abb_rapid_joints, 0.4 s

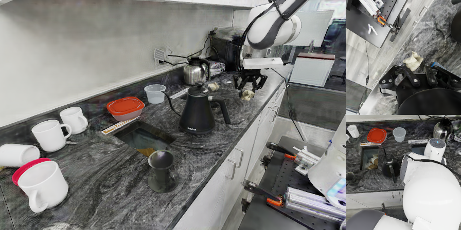R joints -10 -14 -17 -154 -7 140 33, 360 -177 86, -1 0 -100, 81 58 -1, 50. Camera 143 576 401, 58 -65 -50, -76 -65 -4
MoveAbsJ [-10.1,-13.9,-16.5,-153.9,-6.6,140.4,32.7], vmax, fine, tool0;
g_MoveTo 49.6;

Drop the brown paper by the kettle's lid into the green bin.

MoveAbsJ [-6.1,-24.3,-10.8,-157.2,-5.0,134.9,40.7], vmax, fine, tool0;
g_MoveTo 9.9;
